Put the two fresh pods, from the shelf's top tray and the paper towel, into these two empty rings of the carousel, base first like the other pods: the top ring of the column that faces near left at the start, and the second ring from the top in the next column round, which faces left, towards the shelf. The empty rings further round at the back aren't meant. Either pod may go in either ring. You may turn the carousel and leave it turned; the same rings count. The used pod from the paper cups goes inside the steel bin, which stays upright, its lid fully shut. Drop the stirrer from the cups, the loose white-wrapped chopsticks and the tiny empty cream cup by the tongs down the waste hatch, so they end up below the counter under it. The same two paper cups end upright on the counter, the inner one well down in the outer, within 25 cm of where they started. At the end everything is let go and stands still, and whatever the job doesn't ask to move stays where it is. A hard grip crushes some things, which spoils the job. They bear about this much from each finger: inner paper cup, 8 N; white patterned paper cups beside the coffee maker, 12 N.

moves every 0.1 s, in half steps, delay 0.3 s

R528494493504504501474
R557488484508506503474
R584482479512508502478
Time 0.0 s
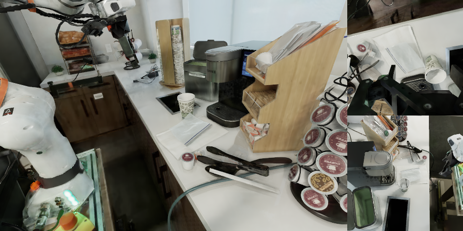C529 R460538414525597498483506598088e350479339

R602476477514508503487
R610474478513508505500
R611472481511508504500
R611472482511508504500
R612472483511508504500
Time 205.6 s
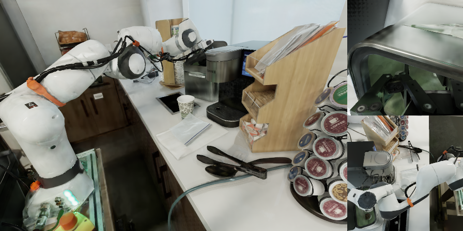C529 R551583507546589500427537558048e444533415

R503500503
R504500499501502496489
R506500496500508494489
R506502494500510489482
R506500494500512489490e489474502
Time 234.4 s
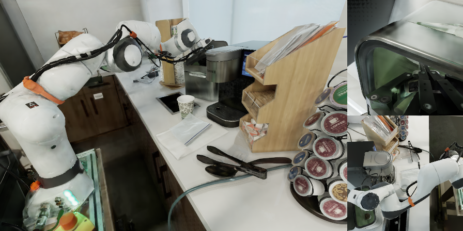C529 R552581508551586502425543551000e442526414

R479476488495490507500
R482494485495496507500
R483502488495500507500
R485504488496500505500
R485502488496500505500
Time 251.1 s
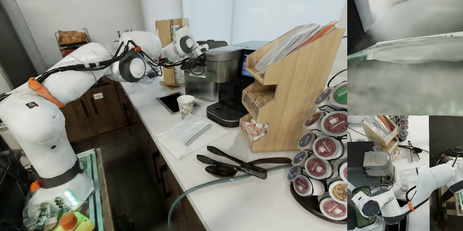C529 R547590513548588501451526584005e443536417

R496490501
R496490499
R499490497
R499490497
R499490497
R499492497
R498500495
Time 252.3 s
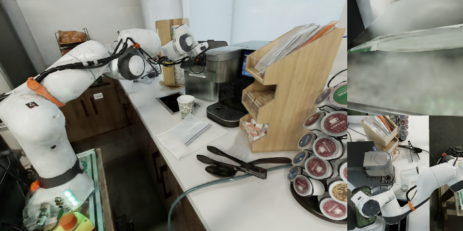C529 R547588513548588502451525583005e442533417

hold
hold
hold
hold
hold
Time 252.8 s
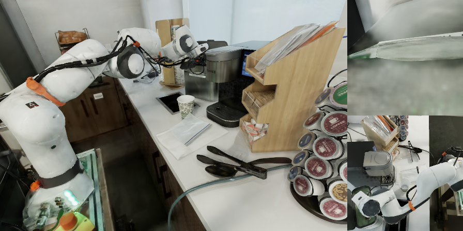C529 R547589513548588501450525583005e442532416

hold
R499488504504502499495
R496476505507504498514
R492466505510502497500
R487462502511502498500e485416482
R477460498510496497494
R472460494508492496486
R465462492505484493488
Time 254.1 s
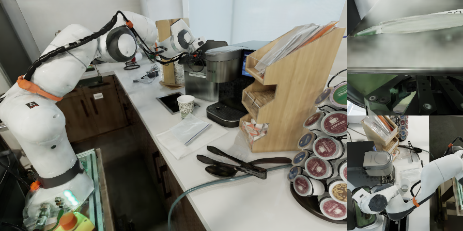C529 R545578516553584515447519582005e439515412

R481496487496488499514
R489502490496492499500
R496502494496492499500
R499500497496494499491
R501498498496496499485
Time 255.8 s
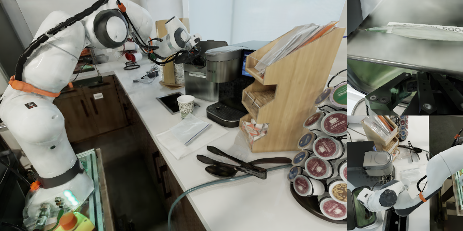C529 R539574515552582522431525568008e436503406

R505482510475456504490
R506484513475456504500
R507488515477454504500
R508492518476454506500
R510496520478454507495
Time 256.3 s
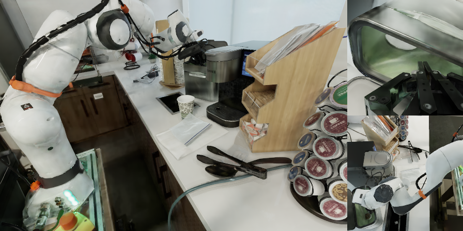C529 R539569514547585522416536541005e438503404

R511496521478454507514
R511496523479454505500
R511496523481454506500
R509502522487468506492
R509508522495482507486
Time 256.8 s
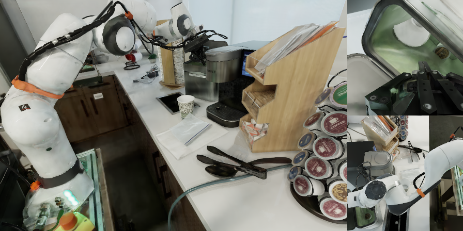C529 R539564513541589519409540507008e441507405

R507512522502492507489
R503514520504498506500
R498514518504500506500
R496512518504500506500
R498504516
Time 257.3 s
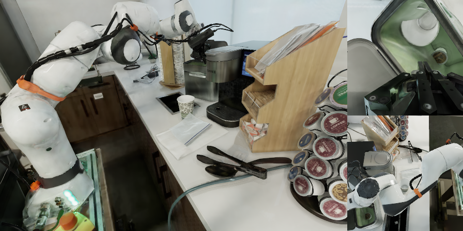C529 R540563514537591517409540489005e443514408

R506492513
R511480506
R513474500
R508480496
R503488497
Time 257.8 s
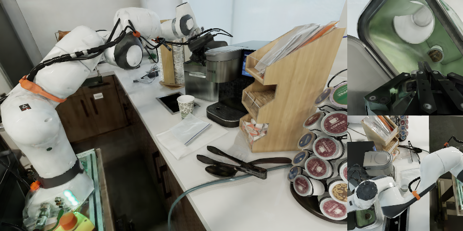C529 R539567517534592518408536488006e444518410

hold
R499504497
R497504497
R499504497
R499504497
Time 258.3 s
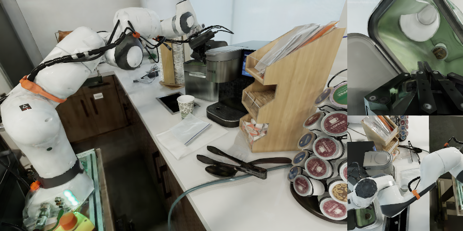C529 R540564517535591520408538489006e444519410

R499504497
R499504497
hold
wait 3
R501496498
R501496498
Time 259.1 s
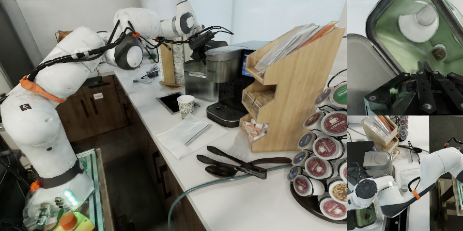C529 R540565517535592519408537489006e444519410

R501496498
R501496498
R500496500
hold
hold
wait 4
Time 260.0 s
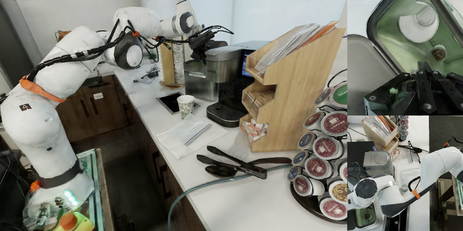C529 R540564516535592519408537489006e443518410

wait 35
R501500498500500500490
hold
hold
hold
hold
hold
hold
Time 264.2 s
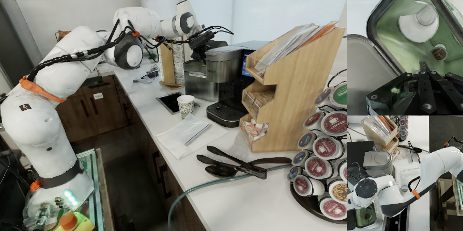C529 R540564516535592519408537489000e444518410

hold
hold
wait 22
R502500501500500500514
R502500501500500500512
R502500501500500500508
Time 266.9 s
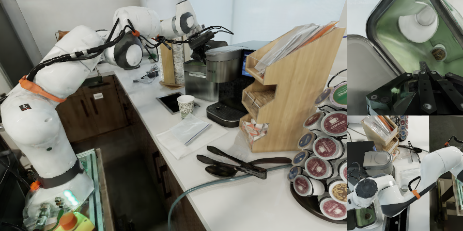C529 R540564516535592519408537489000e444518410

hold
hold
hold
hold
hold
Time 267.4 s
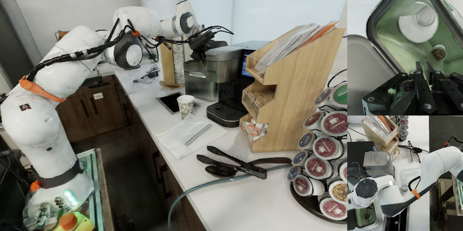C529 R540564516535592519408537489012e444518410

hold
hold
hold
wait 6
R497500501498500499492
R497500501498500499492
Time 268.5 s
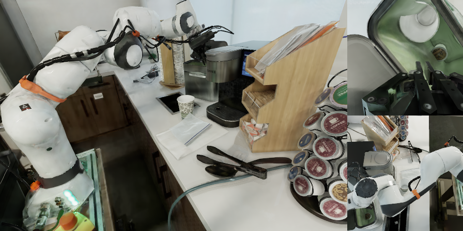C529 R540564516535592519408538489012e444518410

R497498501498500499495
hold
hold
hold
hold
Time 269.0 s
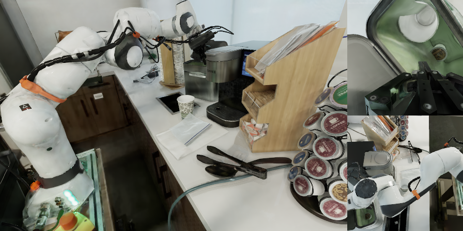C529 R540564516535592519408537489004e444519410

hold
hold
hold
hold
hold
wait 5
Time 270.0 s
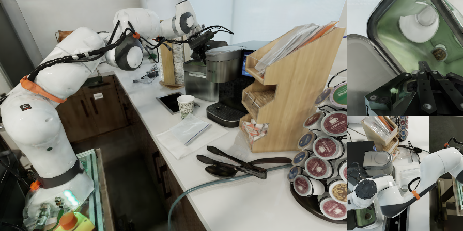C529 R540564516535592519408538489004e443519411

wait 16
R498500499502500501514
R498500499502500501508
R498500499502500501505
hold
hold
hold
hold
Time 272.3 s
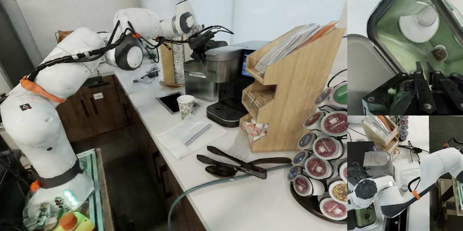C529 R540564516535592518408538489011e443519411

hold
hold
hold
R497500503
R499500504
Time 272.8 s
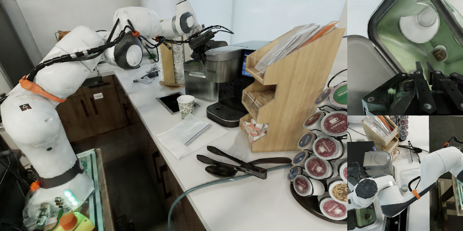C529 R540564516536592519408538489012e443518410

hold
hold
hold
R501500503500500500492
R501500503500500500492
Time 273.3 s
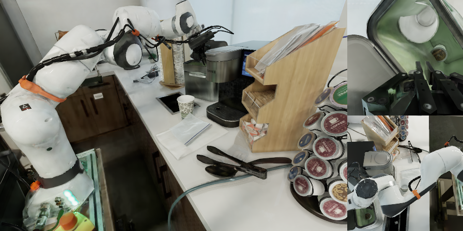C529 R540564516535592519408538489012e443517410

R501500503500500500495
hold
hold
hold
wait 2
R499504502
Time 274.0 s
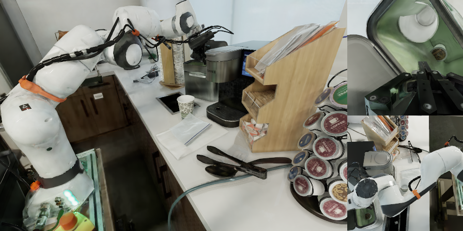C529 R540564516535592519408538490004e443518410

R500504500
hold
hold
hold
hold
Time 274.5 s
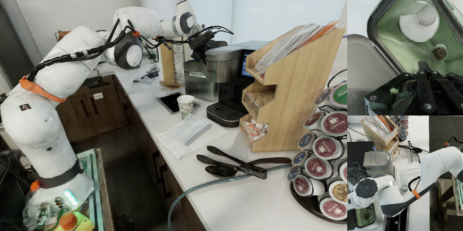C529 R540564517535592519408538490004e444518410

R499500497498498499514
R501500498498498499508
hold
hold
hold
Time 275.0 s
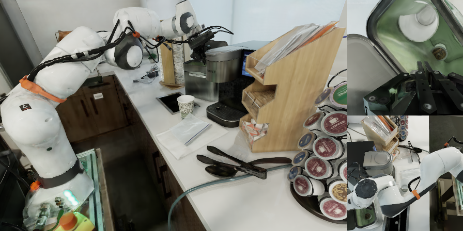C529 R540564517535592519408537490012e444519410

hold
hold
hold
hold
hold
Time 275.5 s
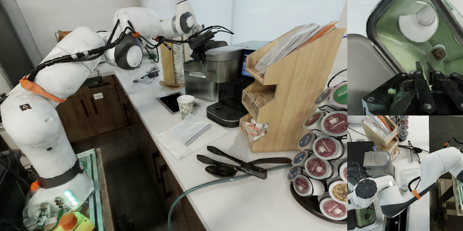C529 R540564516535592519408537489012e444519410

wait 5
R500500500500500500494
R500500500500500500494
R500500500500500500495
hold
hold
hold
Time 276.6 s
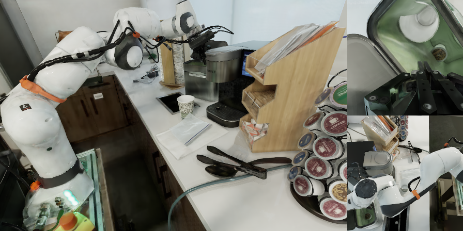C529 R540564516535592519408538489006e444519410

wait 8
R500500500500500500514
R500500500500500500506
hold
hold
hold
hold
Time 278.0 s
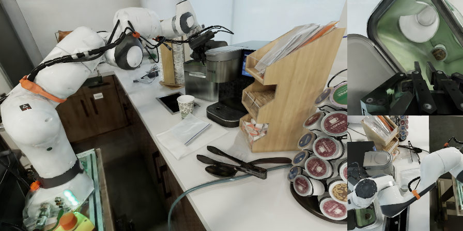C529 R540564516535592519408538489014e444519410

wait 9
R500500500500500500492
R500500500500500500492
R500500500500500500495
hold
hold
hold
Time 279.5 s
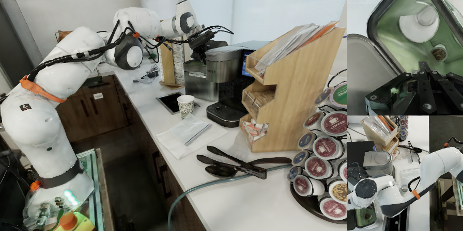C529 R540564516535592519408538489003e444519410

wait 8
R501504498506516502497
R501508498510532502514
R503512497516548504500
R501514498518554504500
R501518498519556505493
R503518499520558503488
R504520499520558503492
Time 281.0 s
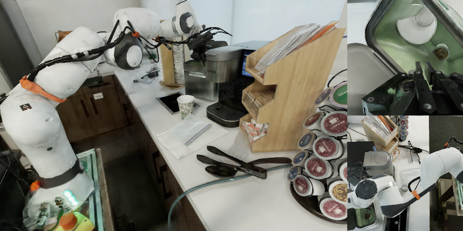C529 R541565516536592518407537499013e443519411

R504520499523558502500
R504524499523558502500
R507526498523558502500
R506528496523558502495
R508530496523558500514
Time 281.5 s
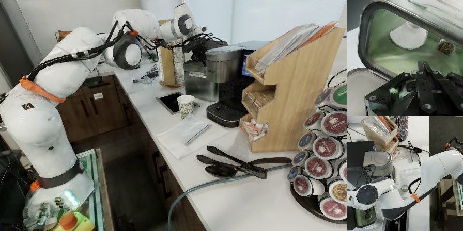C529 R541567515540591513412534534005e442520412

R507532498522556499500
R505530498519550500500
R505528498517544500493
R507526498517540500486
R507524498517538500489
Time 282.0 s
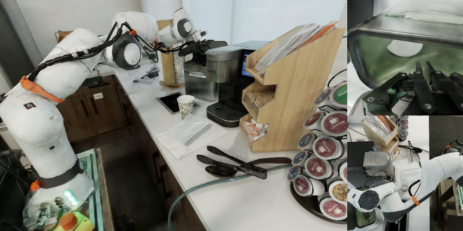C529 R542571514544590508431528567016e441521413

R509524499517538500500
R508520501515530499500
R506514502511520500500
R505508504509512499500
R505504504507508498495
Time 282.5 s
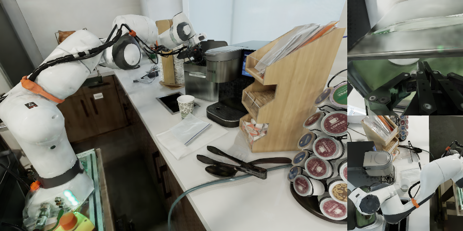C529 R543575513545589504449523583005e441522414

R505504504506506500514
R505504504506506500500
R505504504506504500500
R506504502504502499492
R504504501502500501486
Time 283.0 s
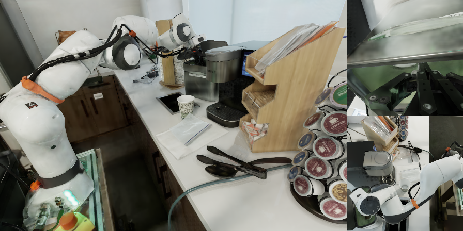C529 R543576513546589503454521586009e441523415

R501504498500500500488
R501504498
hold
hold
hold
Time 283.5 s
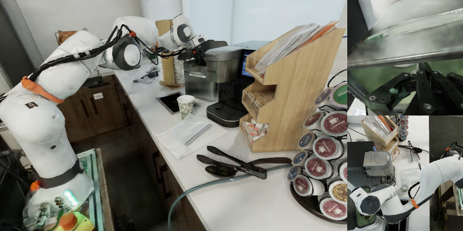C529 R543576513546589504455519587005e441523415

hold
R499500497500500500514
R499500497500500500506
hold
R497498497499500502495
R497496497
R497494497
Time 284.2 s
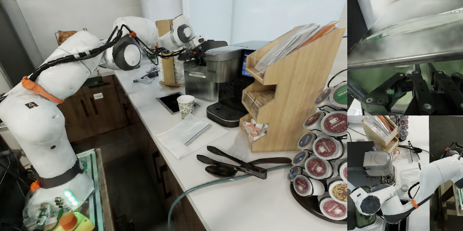C529 R544577513546588505455519587014e441523415

R497496497
R496496499
R496498499
R496498499
R494500498
R497500497
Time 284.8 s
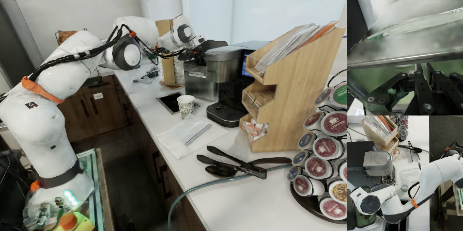C529 R544577513547588505455519587011e441523414

R497500497
R497500497
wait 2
R500500500500500500492
R500500500500500500492
R500502500500500500495
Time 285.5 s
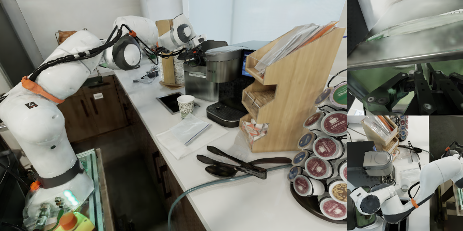C529 R543577513546589504455519587011e441523414

hold
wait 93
R500494500501500498497
R497488501503500497514
R497484501
R496482499
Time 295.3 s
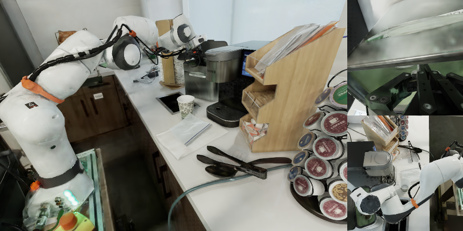C529 R543577513546589505455519587004e441522414

R494480498503500497491
R496482501503500497487
R496484501504500495490
R494482498
R496484499
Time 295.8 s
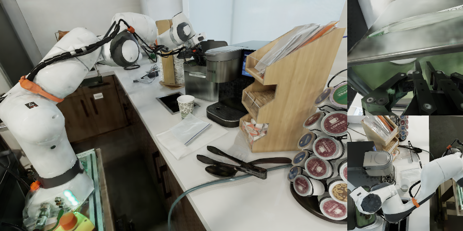C529 R543574514547588507455517587010e440519413

R496486499501500496500
R496486499502500494496
R498496499501500496514
R501506496
R501510496497500497500
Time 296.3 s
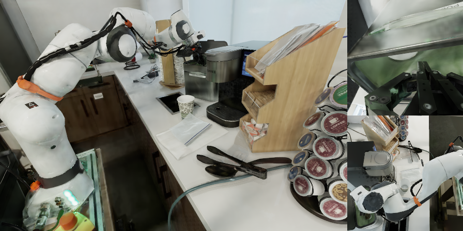C529 R542571514548587509455516588004e439515412

R503514497496500499492
R504516499496500499486
R506514502496500499489
R508518501
R508522501494500500500
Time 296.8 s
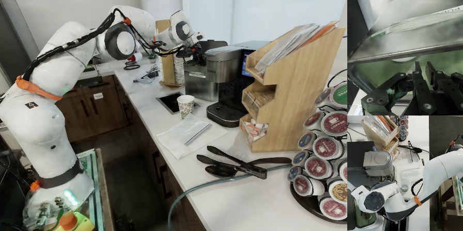C529 R542572513548588509455516588010e439513411

R508522501
R510524502494500500496
R510524502494500500514
R512520502494500500500
R511520504494500500500
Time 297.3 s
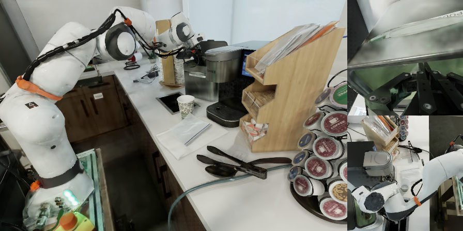C529 R542574513547588508455516588004e439514412

R513520505494500500492
R513518505494500500486
R513520505494500500490
R515522505493498502500
R513520505493498502500
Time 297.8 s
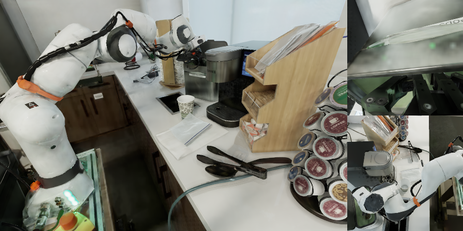C529 R542578512546589506455517588010e439516412

R512514507
R512510507
R511506506
R511504506
R509504505
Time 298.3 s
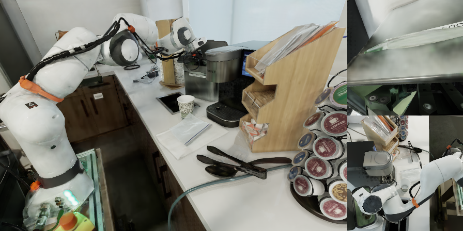C529 R543580512545589504456519588005e440519413

R509498510
R510488512
R512474515506500496495
R509474512505500498514
R505474508505500498500
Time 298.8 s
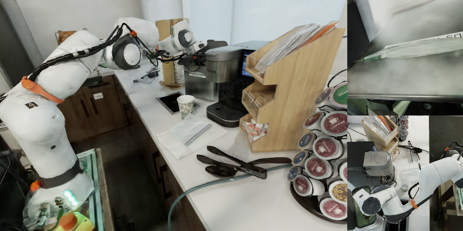C529 R543584511544590501454521586005e441523414

R502480505
R501486503503500499492
R498492499501500498485
R498496499500500500489
hold
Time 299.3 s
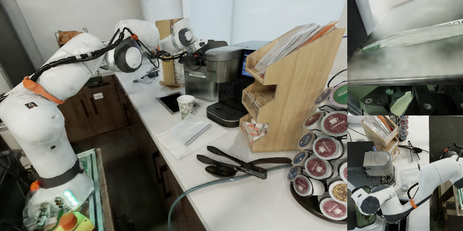C529 R544582512545589503454520587017e442525415

hold
hold
hold
hold
hold
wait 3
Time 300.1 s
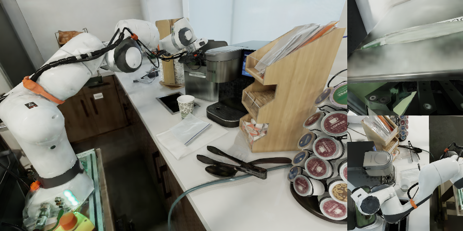C529 R544581513545589504454520587004e442525415

R497502497
R497502497
hold
hold
hold
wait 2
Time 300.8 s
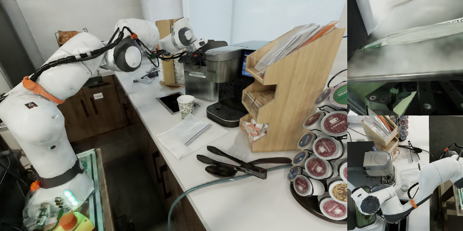C529 R544581512545589503454520587004e441524415

R501500503
R502500505
R502500505
R503500503
R503500503
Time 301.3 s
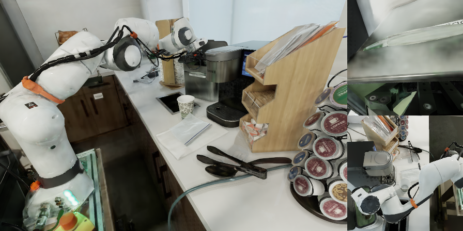C529 R543581512545589503454520587004e441524414

R503500503
R504502501
hold
hold
hold
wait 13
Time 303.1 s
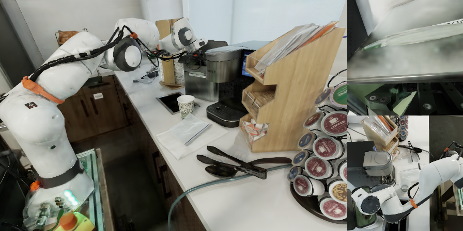C529 R544581512545589503454520587004e441524414

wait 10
R498494499
R497488501503500499496
R496484501503500499514e494476494
R496480501
R494476500503500497500
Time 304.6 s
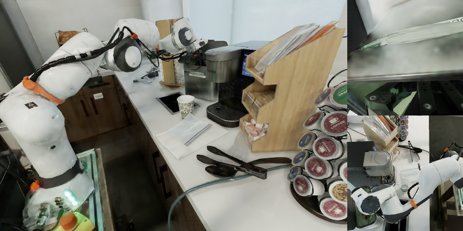C529 R544581513545589504454519587004e441524415

R492474499503500497491
R490474498503500497485
R487476495501500498489
R488480493
R486480491501498498500
